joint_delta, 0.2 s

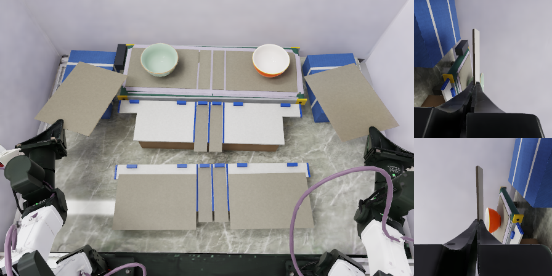R joints -31 63 19 40 -14 83, 334 -421 222, 95 -29 -7, -10 -9 -99, 2. L joints 27 69 21 41 11 -82, 354 409 207, 96 26 -12, 14 -7 99, 2. Camera 6 6 914, 41 1 -91, 2 -100 0

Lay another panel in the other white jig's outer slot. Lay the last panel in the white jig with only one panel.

R440514521404214419498 L552535541433785570498
